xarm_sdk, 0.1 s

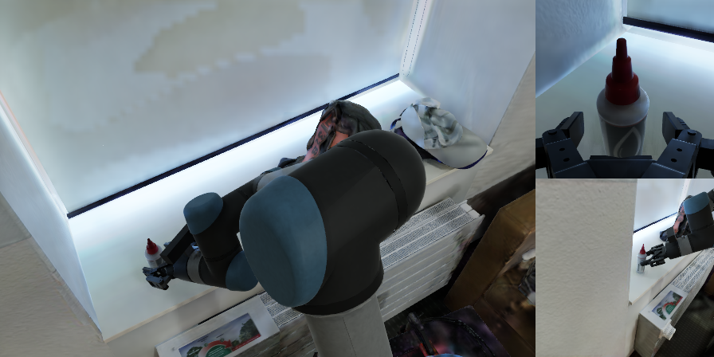R 520 378 75, 67 54 -51, 63 -78 0, 68. Camera -83 330 933, 64 -24 -73, -37 -93 -1
arm.set_servo_cartesian([520.5, 378.4, 74.7, -179.8, -59.5, 38.5])
arm.set_gripper_position(681)

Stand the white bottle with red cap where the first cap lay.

arm.set_servo_cartesian([509.1, 368.3, 84.3, -180.0, -59.6, 38.7])
arm.set_gripper_position(683)
